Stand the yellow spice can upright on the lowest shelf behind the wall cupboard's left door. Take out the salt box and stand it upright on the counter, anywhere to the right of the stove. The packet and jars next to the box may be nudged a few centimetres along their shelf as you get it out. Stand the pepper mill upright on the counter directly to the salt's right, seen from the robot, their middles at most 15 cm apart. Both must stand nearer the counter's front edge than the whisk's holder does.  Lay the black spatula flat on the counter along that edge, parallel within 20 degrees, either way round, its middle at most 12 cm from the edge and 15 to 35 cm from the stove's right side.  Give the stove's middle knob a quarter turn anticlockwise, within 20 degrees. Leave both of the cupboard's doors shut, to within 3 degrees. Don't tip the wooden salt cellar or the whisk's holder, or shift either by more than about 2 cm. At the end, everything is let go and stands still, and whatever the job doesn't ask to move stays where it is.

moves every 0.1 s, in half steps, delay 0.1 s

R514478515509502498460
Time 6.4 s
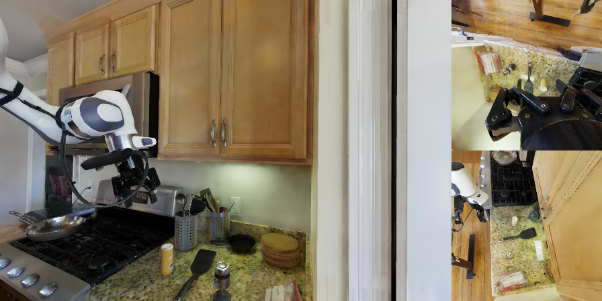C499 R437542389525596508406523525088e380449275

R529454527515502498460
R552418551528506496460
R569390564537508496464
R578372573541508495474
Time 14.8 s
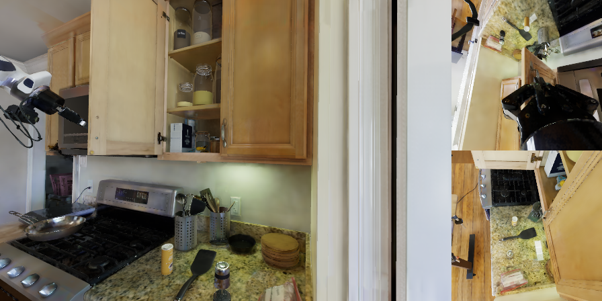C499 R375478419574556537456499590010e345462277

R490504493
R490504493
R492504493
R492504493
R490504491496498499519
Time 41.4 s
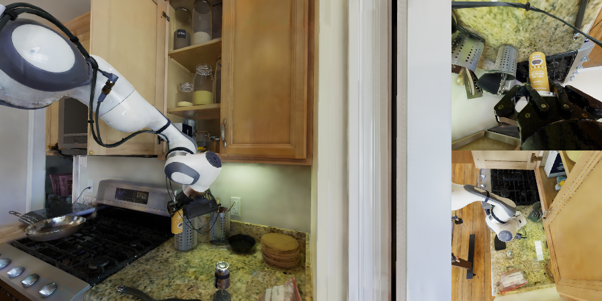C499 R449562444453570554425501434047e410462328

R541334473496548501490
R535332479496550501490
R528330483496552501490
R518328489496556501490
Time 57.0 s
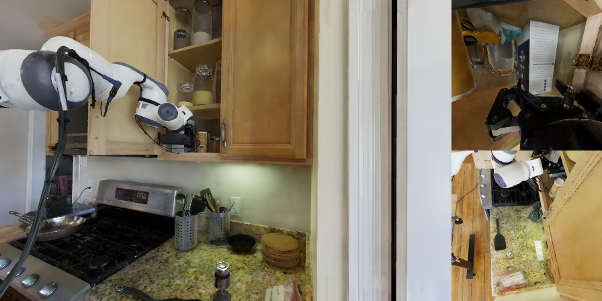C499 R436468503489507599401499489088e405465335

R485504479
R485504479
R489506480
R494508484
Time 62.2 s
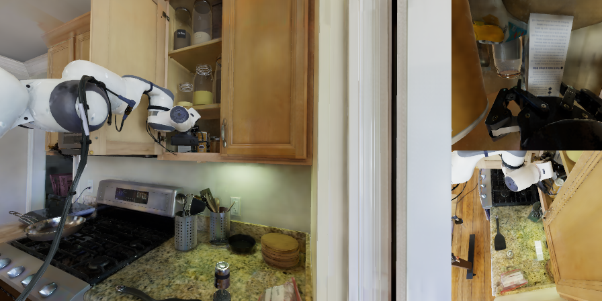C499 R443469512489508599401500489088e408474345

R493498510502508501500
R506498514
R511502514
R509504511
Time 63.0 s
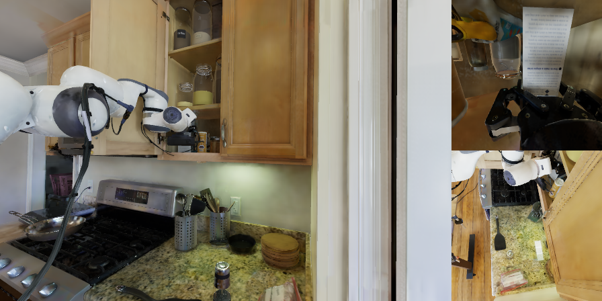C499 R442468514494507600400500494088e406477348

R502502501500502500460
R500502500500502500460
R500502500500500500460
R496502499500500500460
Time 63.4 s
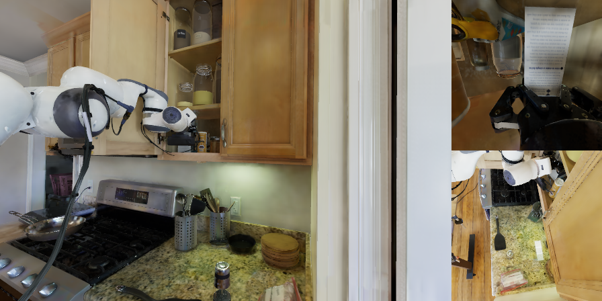C499 R442468514495507600400500495068e406477348

R498502499500500500460
R498502499500500500460
R498502499500498500460
R498502499500498500460
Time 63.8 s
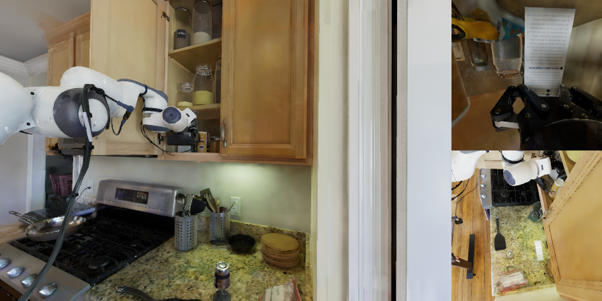C499 R442468514495507600400500495065e406477348

hold
hold
hold
hold
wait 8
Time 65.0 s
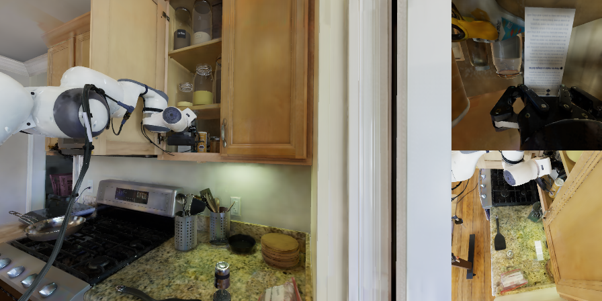C499 R442468514494507600400500494065e406477348

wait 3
R497488495
R498472491
R498456485
R497442480
R498434464
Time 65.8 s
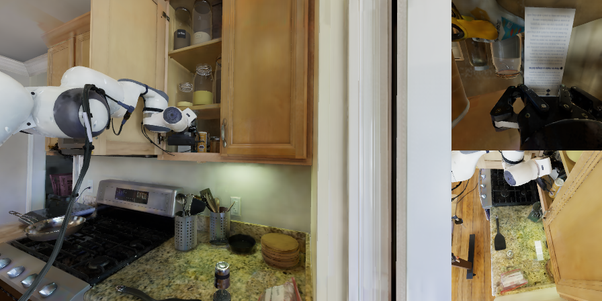C499 R442468514494507600400500494065e406477347

R499424448
R499422427
R501422411
R503422399
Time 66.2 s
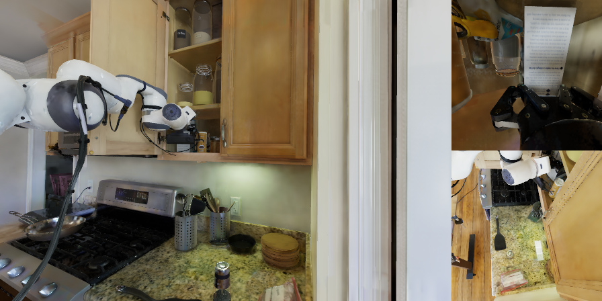C499 R441467512493509599400501493065e406474345

R503422390
R501418375
R498416364
R497416355
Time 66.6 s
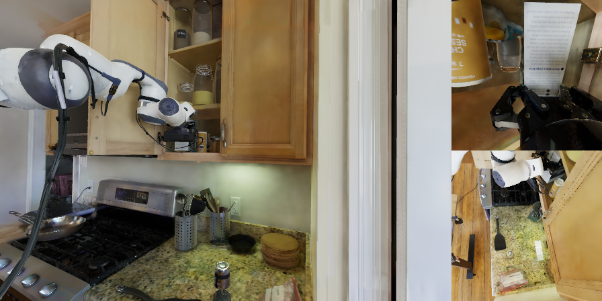C499 R442465500494510599400499494065e404463333

R496418351
R495420340506502500490
R496424330506502500490
R496428322506502500490
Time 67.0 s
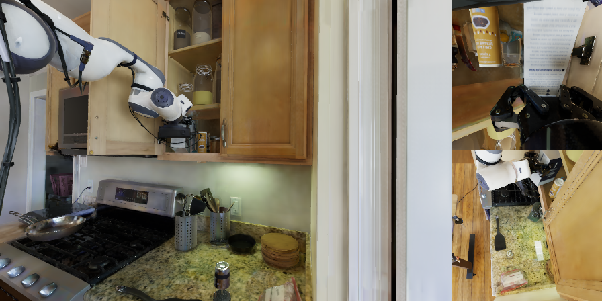C499 R442462483494510599400500494065e400454317

R498430316508502500490
R499432312508502500490
R500434310508502500490
R496448315508500500490
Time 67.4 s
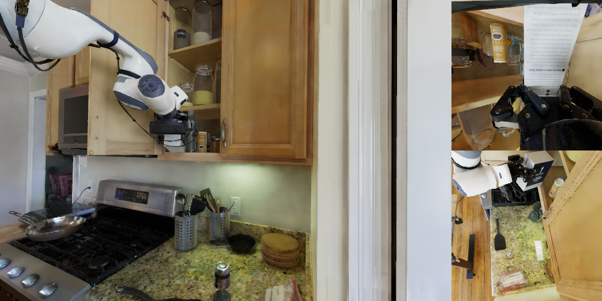C499 R441461461493512599400500493065e392448299

R493462321508496500490
R485506360504486501490
R479546400501478498490
R478578439497470497490
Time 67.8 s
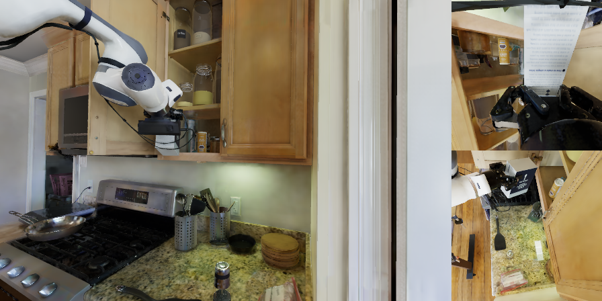C499 R439466441489513599401500489065e384447282

R480594469493468496490
R486594485493466496490
R489588495495468496490
R494584507495470496490
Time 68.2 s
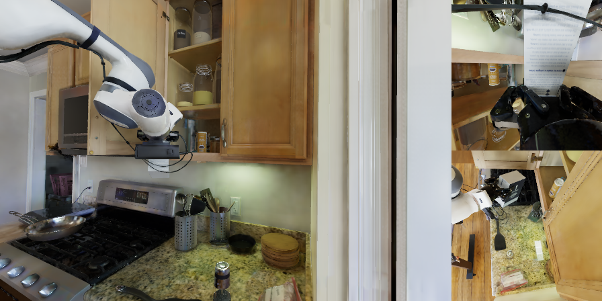C499 R433487435474519595404500474065e384448280

R497586516495470496490
R499586531497474497490
R500586542499478498490
R501584561501484498490
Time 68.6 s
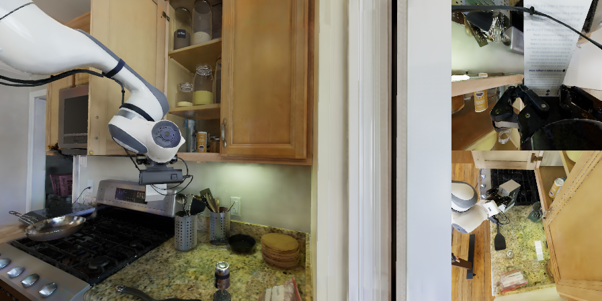C499 R428511435459526587409499458065e391447289

R503580576501488498490
R502572599504494499490
R501564615506500502490
R502562628508504502490
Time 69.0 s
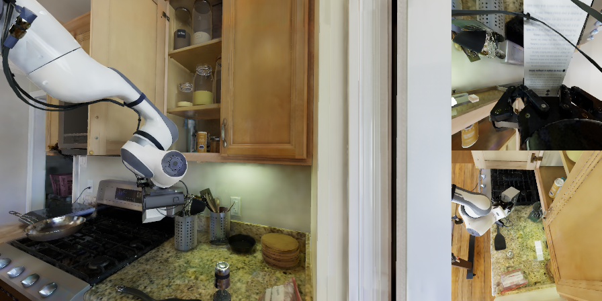C499 R424535440451531582414498449065e400450305

R506564635508508500490
R510570636506510500490
R510576634506512500490
R515580617506510500490
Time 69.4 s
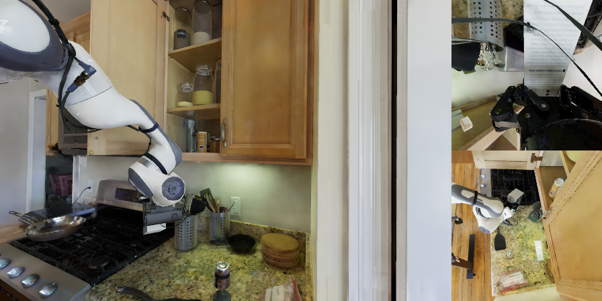C499 R420553454452530582413498450065e406457322

R519582599507510498490
R525574576507508498490
R531564559507508498490
R530538548506506500490
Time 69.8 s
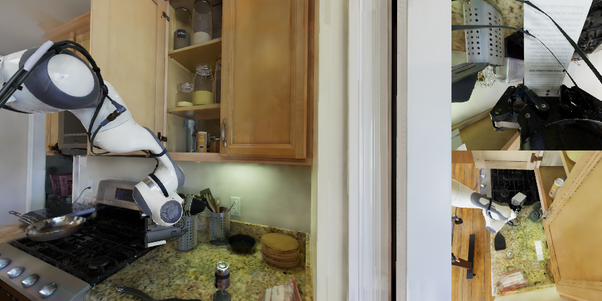C499 R418573462454530583412498452065e411467335

R527514543508504500490
R525482541508504500490
R524458540510504501490
R522444538510504501490
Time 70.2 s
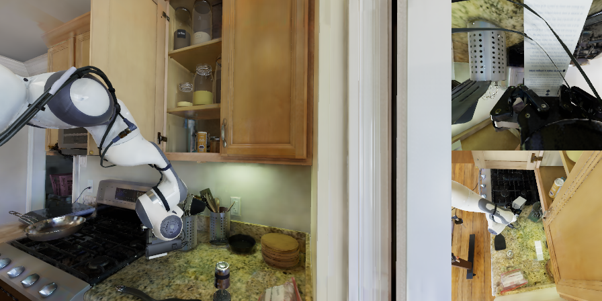C499 R419584463455531584412498453065e414473341

R521440535510502501490
R519442533508502500490
R518444530508502502490
R516452523506502502490
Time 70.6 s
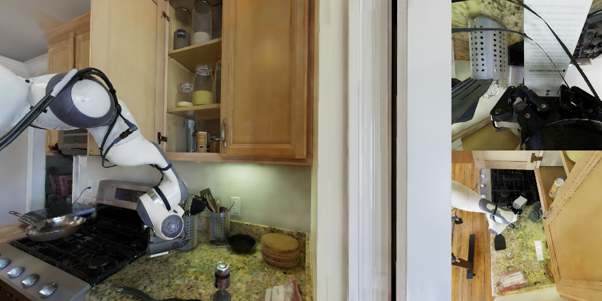C499 R420582465455530584412500453065e414473342

R511464514
R506478502
R501492496
R498500493
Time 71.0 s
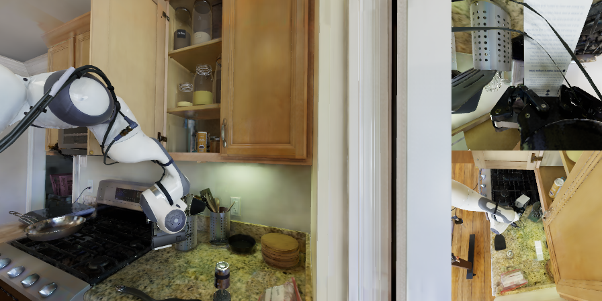C499 R422577469456527585411501454065e414473341

R494504492
R493506494
R493504494
R497502495
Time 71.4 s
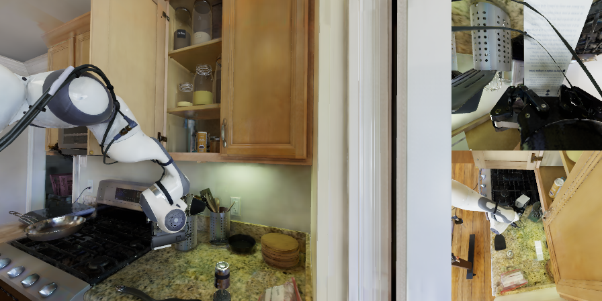C499 R422577468456528585411500454065e414473341

hold
hold
hold
hold
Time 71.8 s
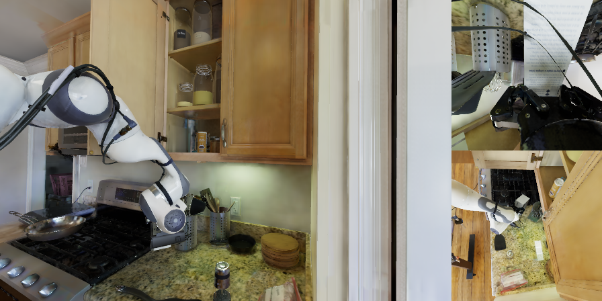C499 R422577468456528585411499454065e414473341

hold
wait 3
R496524505502500501490
R493548508
R495562511504500501490
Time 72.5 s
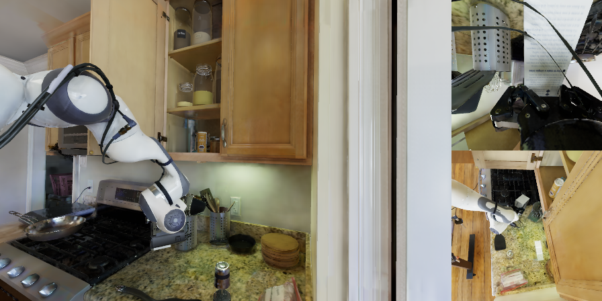C499 R422577468456528585411499454065e414472341

R496572513
R501572517
R506568521507502498490
R510560524507502498490
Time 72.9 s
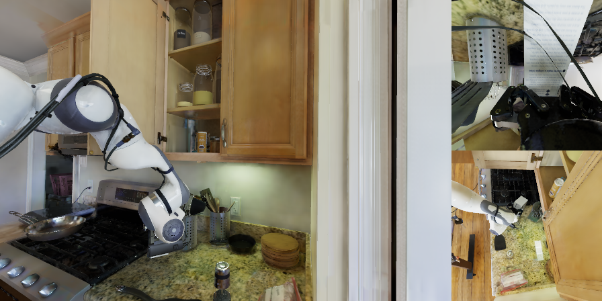C499 R420584466455528585412498453065e415476343

R511558526507502498490e503550538
R512546522e501542534
R511546518
R515546500
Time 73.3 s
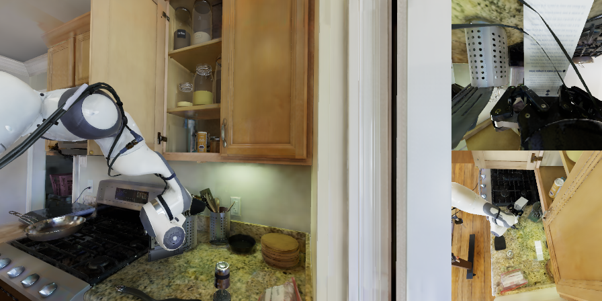C499 R420588467454525585412498453065e416479346

R522548483501502496490
R528552469503502497490
R534556456505502497490
R539560447
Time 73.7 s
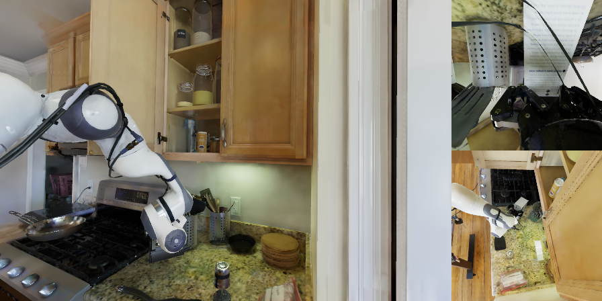C499 R422588466453522586412498452065e416480347

R539562447502504499490e516522511
R533560453e509522513
R526560460
R518560466497504495490
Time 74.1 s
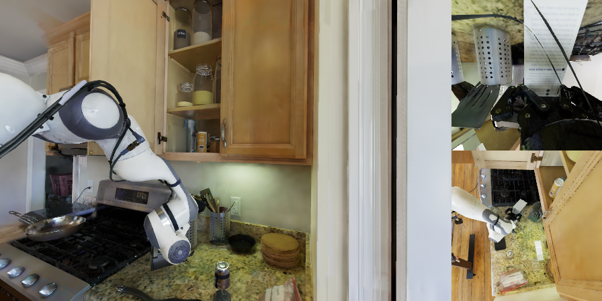C499 R426590460453518586412498453065e418480346

R513560470497504495490
R512560474497504495490
R512560474497504495490e496526522
R512562472497504495490e493526523
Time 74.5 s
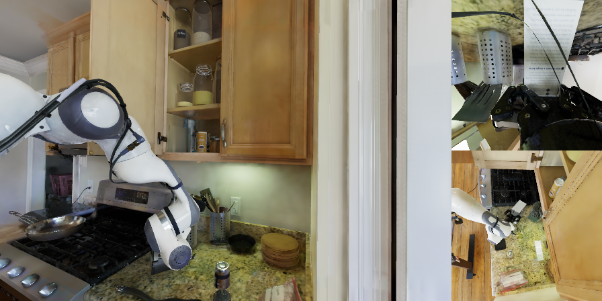C499 R427591458453517587412499453065e418480346

R512564472495502494490
R511562476495502494490
R508558481495502494490
R506558485493504494490
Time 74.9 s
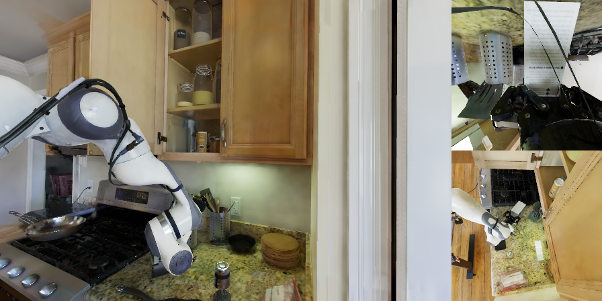C499 R428592456453516587412499453065e417481347

R506556487493504494490
R506556487493504494490
R504556487493504494490
R503554488493502494490
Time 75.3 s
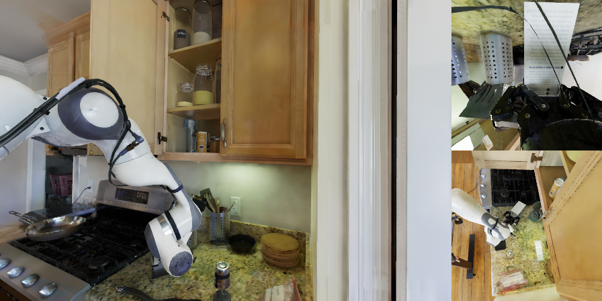C499 R429592455454516587412499453065e418481347

R502550492493502496490
R499544498493500496490
R493536502495500496490
R493528504495498496490
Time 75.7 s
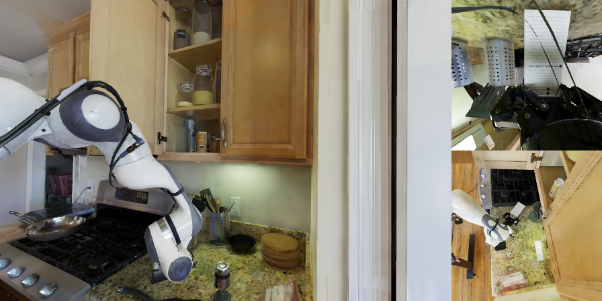C499 R430595453455517588411499455065e418482348

R492524506
R492520506
R492520506
R492518506497498497522
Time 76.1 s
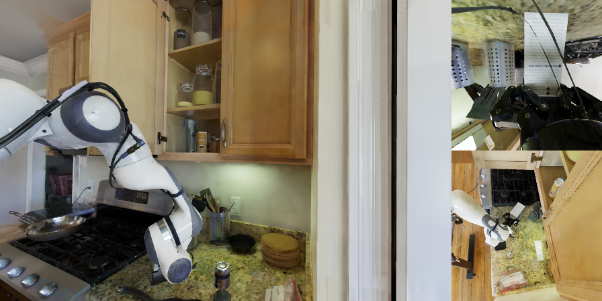C499 R430596453455517588411499455065e418483348

R492516506497498497522
R492514506497498497522
R492512506497498497517
R507484492497498497508e482484497
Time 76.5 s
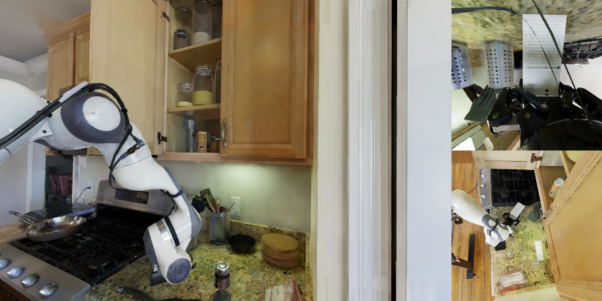C499 R429597453455518588411499454084e418483348

R518458476e478464481
R526430460
R524406447
R528384433489504503500
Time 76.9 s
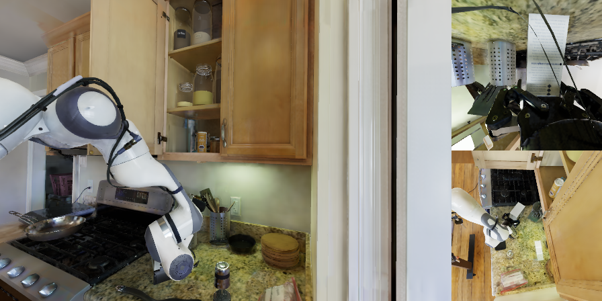C499 R433594452456519588411502455088e415480347

R533370424481506501500
R551366413470514497500
R566364403462518493500
R585398383459520492500
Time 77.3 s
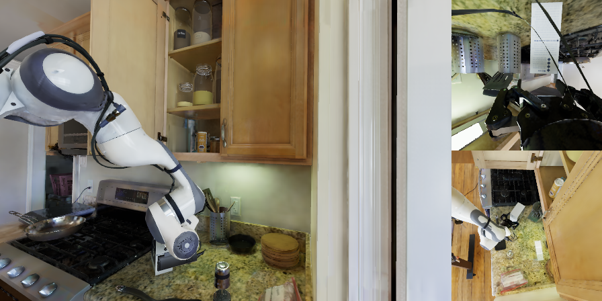C499 R441579444461527588409500459088e412468336

R595434370459520492500
R603482362461518493500
R607516363462516495500
R610538368464516496500
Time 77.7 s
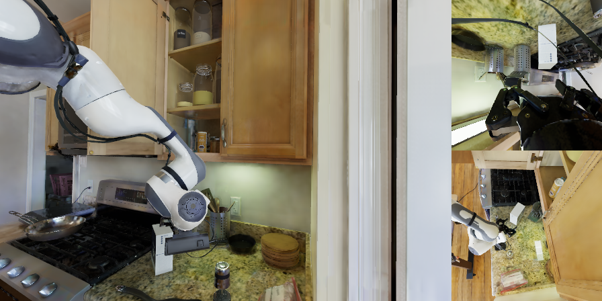C499 R458569427472546584405499469088e409457321

R615548371466516496500
R617548374466516494500
R620550377466516494500
R621550379466514494500
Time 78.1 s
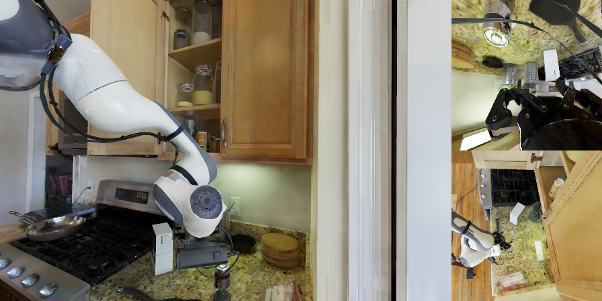C499 R476576409481560578402498478088e411456317

R624552382466514494500
R615548400471512493500
R604542416473512494500
R578536440478508496500
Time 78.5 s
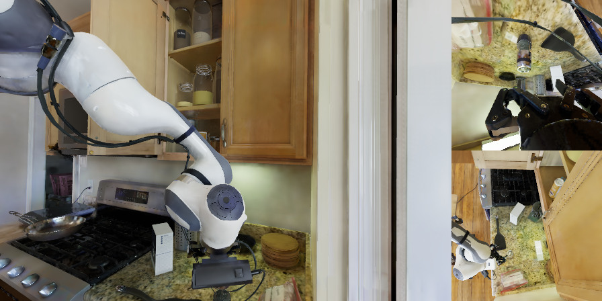C499 R492582391489570570401500485088e415457318

R561528455482506499500
R541518475485504500500
R528512483489502501500
R520506489492502500500
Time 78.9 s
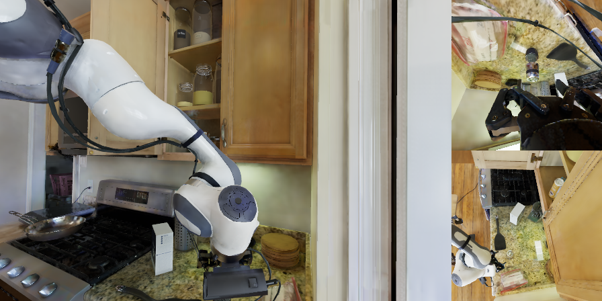C499 R499586386492574566401500488088e418459320

R515504490494502500500
R515502492494502500500
R513502491494502500500
R512502493
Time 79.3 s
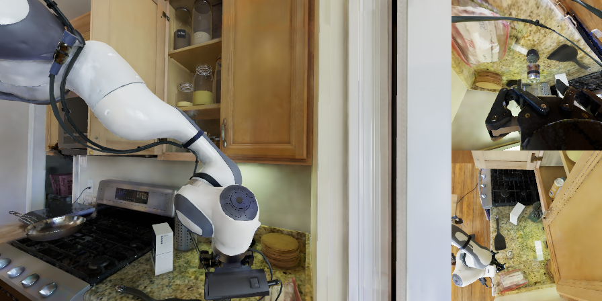C499 R500586385493576565401500489088e418460320

R507502496
R504502499
hold
hold
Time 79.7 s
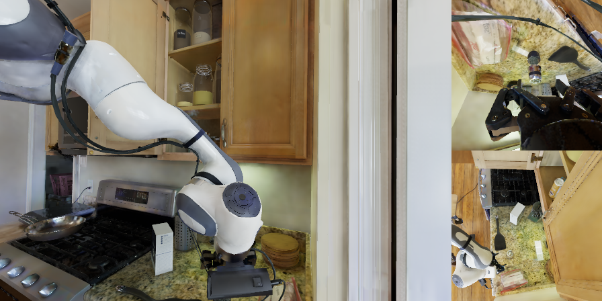C499 R502586384493577564401500489088e418460320

hold
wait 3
R497520518
R493540538
R492558554
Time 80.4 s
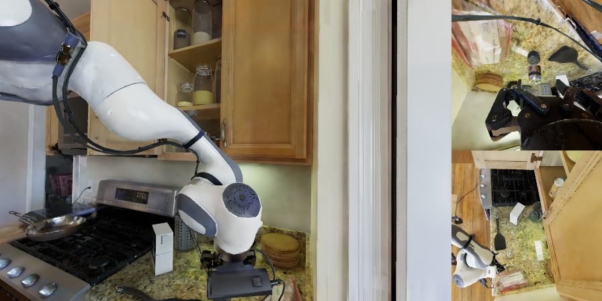C499 R501587385493577563401500489088e419461321

R495568561
R500558548
R505550541
R508540536
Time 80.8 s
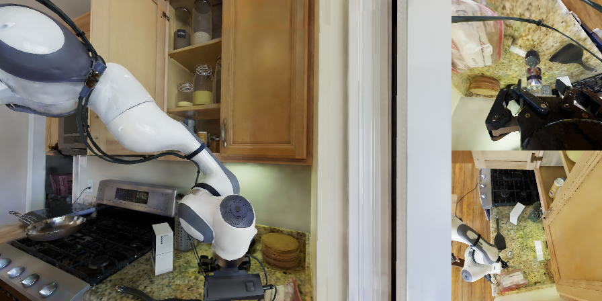C499 R499596392491578563401497489088e421465327

R507532531504500495500
R506528529504498495500
R506520523504498495500
R507516519504500495500
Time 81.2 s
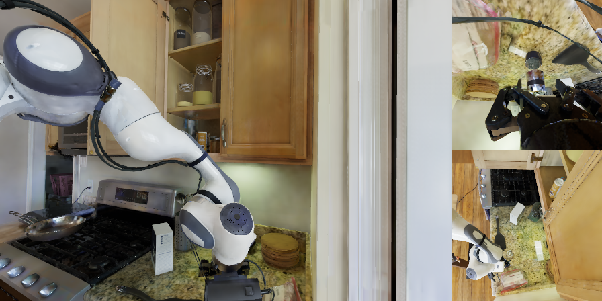C499 R498601396491578562401497489088e422469332

R507514519504500495500
R505514518504500495500
R505514518504500495500
R505514518504500493500
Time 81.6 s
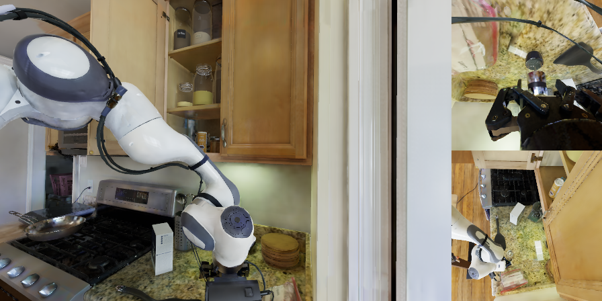C499 R499603398491578562401497489088e423470333

R506512516504500493500
R505508512504498495500
R506504508504498495500
R505500506504500495500
